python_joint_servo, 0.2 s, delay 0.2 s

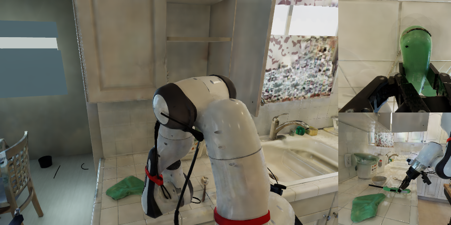R joints 30 21 -11 -154 10 205 6, 501 117 45, 51 4 -86, -6 100 1, 36. Camera -268 257 730, 92 -22 -31, -24 -97 0
arm.servo_j([0.521, 0.364, -0.196, -2.694, 0.180, 3.586, 0.111])
arm.gripper.move(0.036)

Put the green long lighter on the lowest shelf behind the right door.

arm.servo_j([0.485, -0.033, -0.286, -2.702, 0.156, 3.269, -0.043])
arm.gripper.move(0.000)
